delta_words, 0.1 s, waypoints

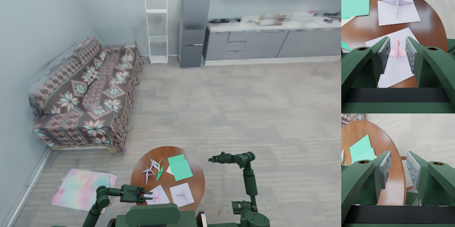R 328 1147 594, -46 82 34, 87 50 -3, 25. L -135 1183 347, 76 64 11, 14 1 -99, 24. Camera 1274, 0 72 70, 100 0 0

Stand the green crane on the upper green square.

R right 0 tipaway 0 open 1 L left 8 up 16 near 1 tipaway 0 open 2
